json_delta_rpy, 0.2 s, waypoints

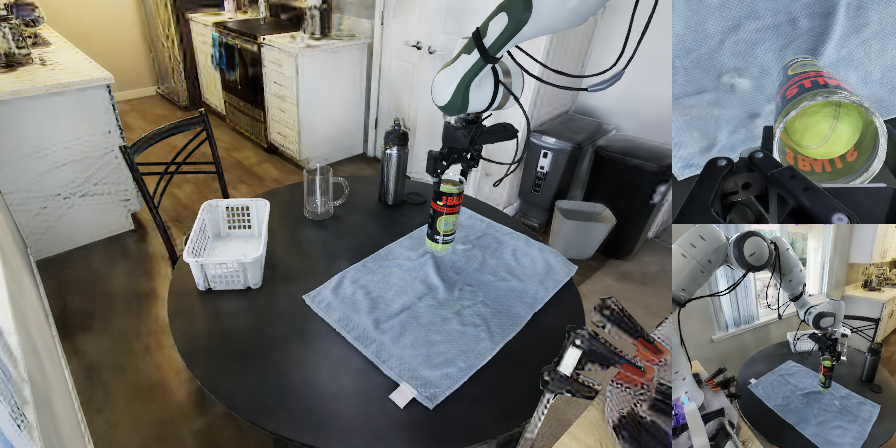R 655 -170 234, 1 1 -100, 22 98 1, 76. Camera 63 635 744, 67 -51 -55, -60 -80 1

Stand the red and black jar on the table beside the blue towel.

{"arm": {"position": {"x": -23.0, "y": 43.0, "z": 20.1}, "rotation": {"roll": -0.3, "pitch": 0.4, "yaw": 2.2}, "grip": 0.41}}
